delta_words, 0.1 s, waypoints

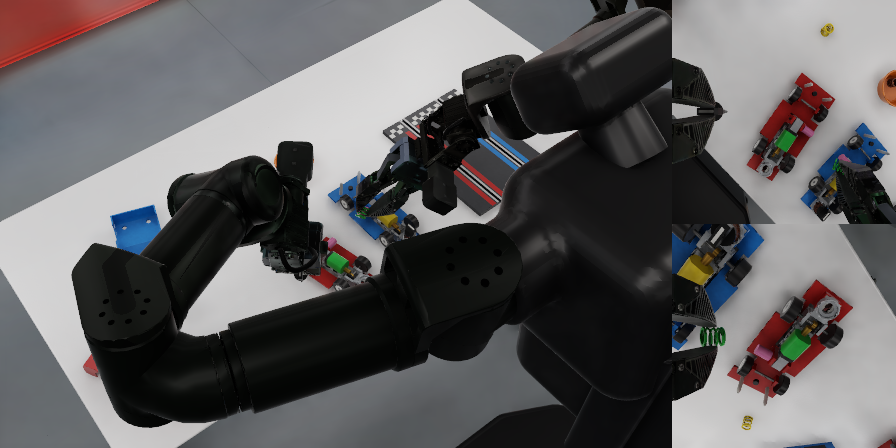R 39 1096 908, -59 81 -1, -81 -59 0, 19. L -66 1009 712, 2 94 34, 100 0 -6, 7. Camera 1170, -1 78 62, 100 1 0

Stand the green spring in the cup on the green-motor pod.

R up 1 near 35 tipaway 11 ccw 14 tipright 1 close 13 L right 0 tipaway 0 close 7
